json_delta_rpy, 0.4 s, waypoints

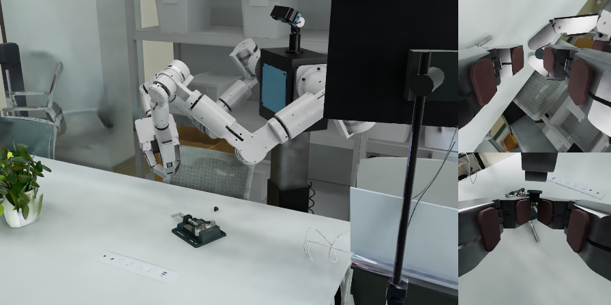R 527 40 168, 1 85 -53, 98 -10 -14, 16. L 536 61 211, -17 -62 -77, 1 -78 63, 38. Camera 903 1738 885, -32 -88 -34, -94 34 0

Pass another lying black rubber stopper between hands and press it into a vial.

{"right": {"grip": 0.15}, "left": {"position": {"x": -0.2, "y": -3.7, "z": 1.7}, "rotation": {"roll": 2.5, "pitch": -0.1, "yaw": -0.1}, "grip": 0.37}}
